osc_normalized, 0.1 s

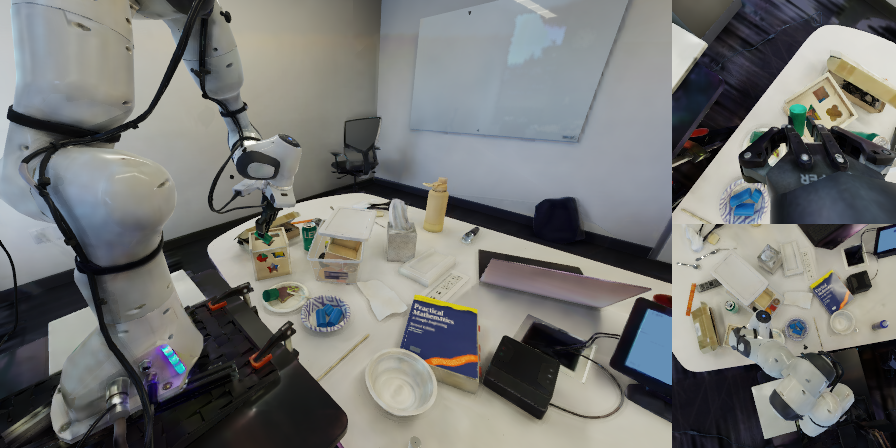R 387 284 205, -16 39 -91, 86 51 6, 29. Camera 0 -485 631, 62 65 -44, 72 -70 -2

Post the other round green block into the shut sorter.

[0.017, 0.072, 0.014, 0.109, 0.030, -0.195, 1.00]
